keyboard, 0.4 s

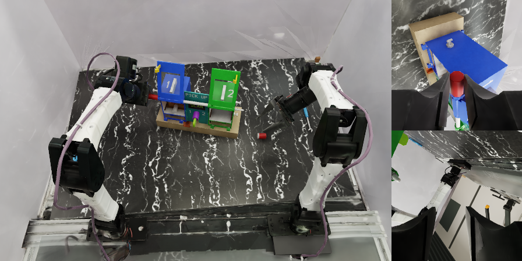R 207 766 480, -73 67 -16, 56 43 -71, 43. L -191 768 604, 3 83 55, 17 -55 82, 18. Camera 967, -2 86 51, 100 3 0

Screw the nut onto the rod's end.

R> d8 f6 s1 i10 q11 L> x12
